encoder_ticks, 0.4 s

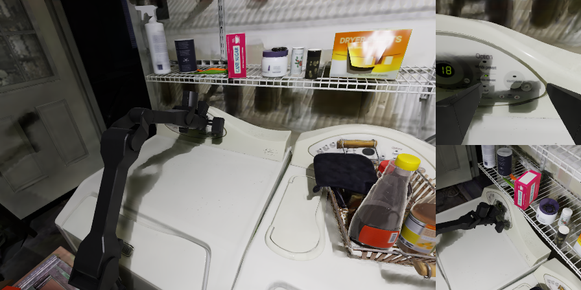R joints 9 129 104 -4 6 3, 636 80 114, 87 3 -49, 4 -100 1, 82. Camera -76 -383 507, 74 45 -51, 48 -87 -7
2148,3515,3226,2002,2116,2077,82

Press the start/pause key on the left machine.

2150,3475,3209,1977,2118,2079,86
